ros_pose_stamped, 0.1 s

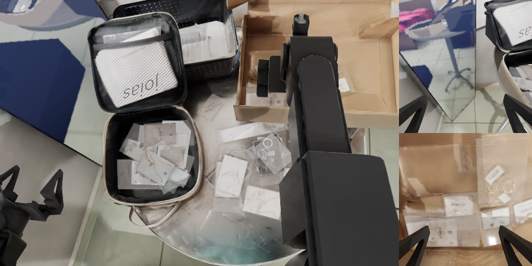R 667 -274 145, 16 0 -99, 4 -100 0, 93. L 443 239 117, 93 3 -38, 3 -100 -1, 99. Camera 378 -206 750, 28 16 -95, 14 -98 -13
right_pose: {position: {x: 0.6670, y: -0.2739, z: 0.1453}, orientation: {x: -0.997, y: -0.022, z: -0.079, w: 0.001}}
right_gripper: {position: 0.0926}
left_pose: {position: {x: 0.4434, y: 0.2388, z: 0.1167}, orientation: {x: -0.830, y: -0.009, z: -0.558, w: 0.011}}
left_gripper: {position: 0.0993}

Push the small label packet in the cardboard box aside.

right_pose: {position: {x: 0.6651, y: -0.2747, z: 0.1431}, orientation: {x: -0.997, y: -0.026, z: -0.079, w: -0.002}}
right_gripper: {position: 0.0928}
